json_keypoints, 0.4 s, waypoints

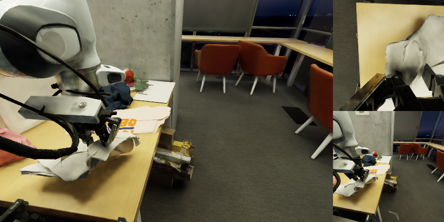R 482 -10 135, -2 -1 -100, -10 99 0, 36. Camera 199 -248 447, 83 17 -52, 21 -98 1
{"arm": {"points": [483.5, -9.0, 254.8, 484.4, -37.4, 134.9, 478.7, 17.9, 134.6]}}

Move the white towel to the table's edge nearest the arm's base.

{"arm": {"points": [439.4, -14.1, 189.0, 438.9, -24.4, 69.0, 440.5, -4.2, 68.9]}}
